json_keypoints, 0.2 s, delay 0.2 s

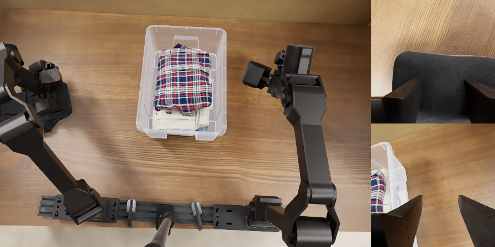R 368 -254 235, 61 -1 -79, -24 -95 -18, 43. L 375 439 40, 10 -23 -97, -93 -37 0, 37. Camera -13 -19 930, 32 0 -95, 5 -100 1
{"right": {"points": [294.2, -252.2, 329.7, 375.4, -223.6, 240.4, 360.1, -283.6, 229.4]}, "left": {"points": [363.1, 467.3, 156.6, 347.9, 428.6, 40.4, 401.4, 449.7, 40.6]}}

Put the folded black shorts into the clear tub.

{"right": {"points": [294.3, -252.2, 329.7, 375.5, -223.8, 240.3, 360.2, -283.5, 229.4]}, "left": {"points": [362.1, 466.9, 151.6, 355.2, 432.4, 35.5, 389.2, 445.7, 35.2]}}
